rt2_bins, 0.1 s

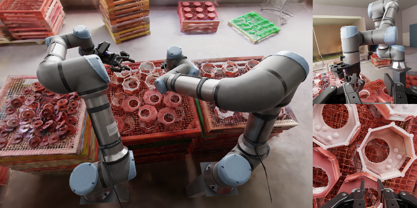R 536 -116 78, 3 -6 -100, 31 -95 6, 27. L 567 126 269, -44 -90 1, -89 43 -12, 55. Camera -123 26 954, 53 -3 -85, -6 -100 0

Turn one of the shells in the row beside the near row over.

0 120 121 128 129 127 104 177 128 128 128 128 128 128 94
